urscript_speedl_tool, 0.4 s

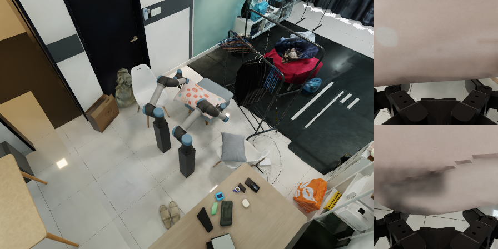R 428 2289 1897, -9 93 35, 60 -23 76, 82. L -70 2268 2390, 13 99 -9, -56 0 -83, 85. Camera 2728, 0 80 60, 100 0 0

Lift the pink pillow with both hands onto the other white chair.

speedl(in_tool([0.023, -0.004, -0.044, 0.00, 0.00, 0.00]), a=5) # right
rq_move(8) # right
speedl(in_tool([-0.003, 0.017, -0.047, 0.00, 0.00, 0.00]), a=5) # left
rq_move(1) # left
